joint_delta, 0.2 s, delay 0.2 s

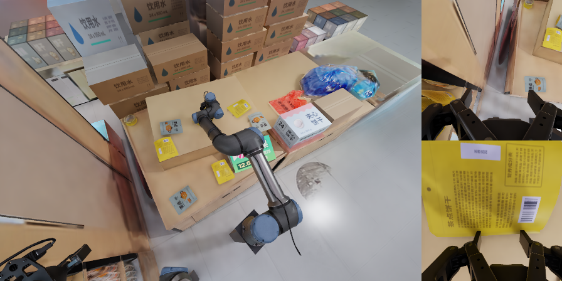R joints -104 -161 -40 -64 84 -37, 821 -654 201, 5 -14 -99, 37 -92 15, 64. L joints -46 -53 -110 -86 70 40, 371 325 716, 48 -1 -88, -1 -100 1, 88. Camera 118 -54 1376, 40 -32 -86, -64 -77 0

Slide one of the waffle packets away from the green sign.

R499525481494500499499 L439467485547513476500
